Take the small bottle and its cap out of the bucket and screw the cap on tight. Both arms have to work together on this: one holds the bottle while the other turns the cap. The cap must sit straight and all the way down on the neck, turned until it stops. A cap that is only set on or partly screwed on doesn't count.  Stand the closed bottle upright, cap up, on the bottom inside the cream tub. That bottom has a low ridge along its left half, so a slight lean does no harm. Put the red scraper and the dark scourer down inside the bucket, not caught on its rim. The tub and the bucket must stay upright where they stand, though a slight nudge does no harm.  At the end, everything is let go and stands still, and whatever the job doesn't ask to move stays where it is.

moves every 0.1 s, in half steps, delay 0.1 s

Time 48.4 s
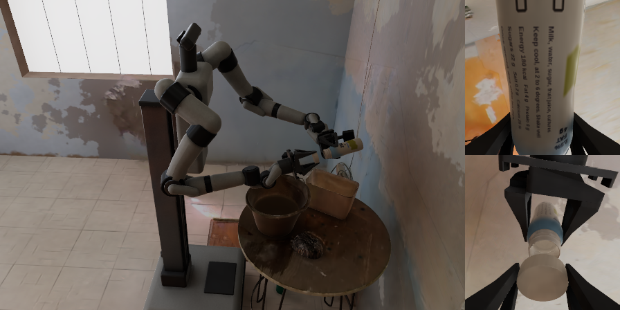C534 R579704548596475513471412538040e448720531 L594698547514477404472406518045e521691643

R526490501482504496500e532492475
R518490502e522490474
R517496504
R520494504
R520494502
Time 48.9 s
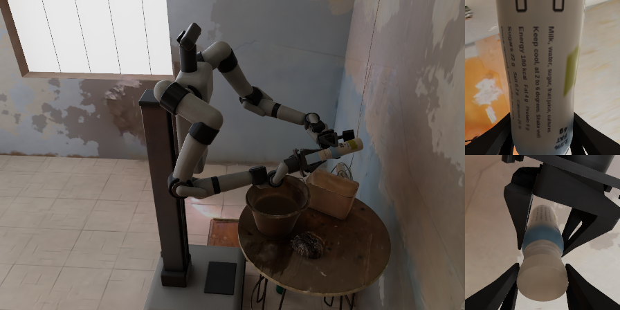C534 R584702549595473514469417546040e454719528 L594698547514477404472406518045e521691643

R514494503
R510498499545486508500 L498500498
R506500499590474513500e503504514 L498502498
R502498500606470516500e501506526 L498502498
R502498500606470516500 L496504498
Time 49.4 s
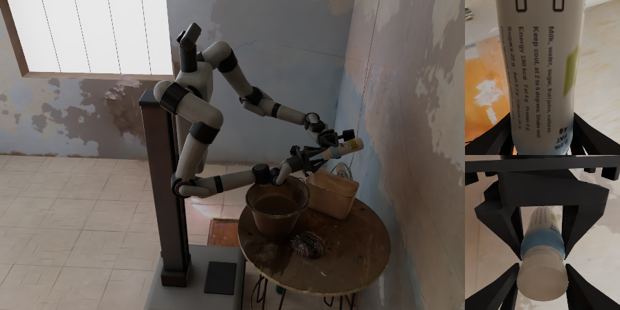C534 R586701549595473514472404504040e456720530 L595698547514477404472406518045e521691643

R502498500606470516500 L496502498
R502500498606470516500 L496504498
R502498498606472514500 L496504498
R502498498606472516500 L494504499
R500498498606470516500 L494504501
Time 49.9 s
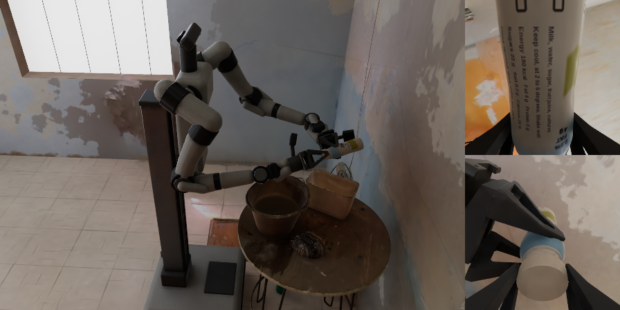C534 R586701549595473514496443418040e454723541 L595699547515477404472406518045e521691643

R498500498606470514500 L494500499
R500498500606470514500 L494496499
R500500500606470514500 L492496499
R498498500561482508500e498498516 L494496499e498500502
R498498498516496502500e498498478 L496496496e498500500
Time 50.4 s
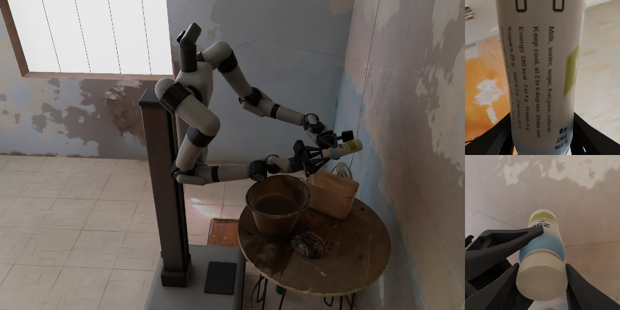C534 R586701549595473513523535409040e453723554 L594699547514477404472406518045e520692643

R500498500545486506500 L496498498
R500496500547486506500e502498502 L498498500e498500502
R500494500518496500500e500498484 L496496498e498498502
R500496500545488506500 L496496498
R500494498545488506500e502498500 L498494500e498500502
